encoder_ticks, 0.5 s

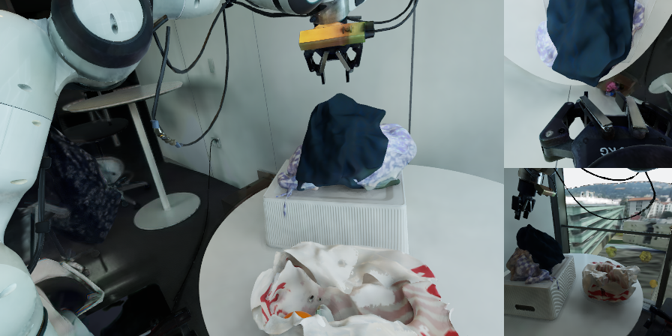R joints 26 36 -22 -62 28 115 -38, 788 217 423, 31 28 -91, -64 77 2, 60. Camera 192 -399 571, 40 82 -40, 85 -50 -17
2343,2455,1797,1346,2368,3360,1618,60

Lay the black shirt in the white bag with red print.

2345,2460,1795,1341,2370,3372,1615,60
